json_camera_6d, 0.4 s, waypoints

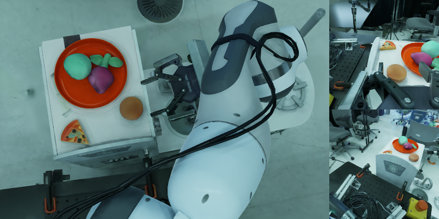R -36 -25 888, -89 32 33, -29 -95 13, 72. Camera 967, 0 -18 -98
{"arm": {"position": [-0.036, -0.025, 0.888], "rotation": [-0.352, -0.016, -0.936, -0.293, -0.948, 0.126], "gripper": 0.072}}

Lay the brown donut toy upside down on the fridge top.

{"arm": {"position": [-0.036, -0.026, 0.887], "rotation": [-0.352, -0.014, -0.936, -0.295, -0.947, 0.125], "gripper": 0.071}}
